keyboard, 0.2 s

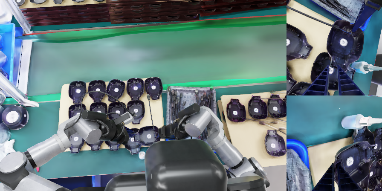R 72 1150 219, -49 86 -14, -87 -49 2, 8. L -53 1121 235, 63 77 11, 44 -23 -87, 17. Camera 1223, 0 94 35, 100 0 0

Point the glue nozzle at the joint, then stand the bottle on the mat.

R> d3 r4 x8 L> a15 f1 s39 i10 q3 l2 z2
